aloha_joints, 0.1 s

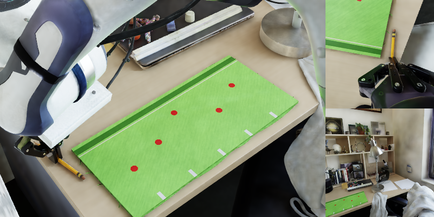R joints 35 37 18 -115 -21 148 5, 354 484 13, 0 0 -100, -88 48 0, 7. Camera -151 173 701, 69 13 -71, 18 -98 -1
[0.608, 0.646, 0.321, -1.999, -0.369, 2.589, 0.093, 0.08]

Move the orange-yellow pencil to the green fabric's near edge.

[0.607, 0.642, 0.324, -2.002, -0.365, 2.585, 0.087, 0.00]
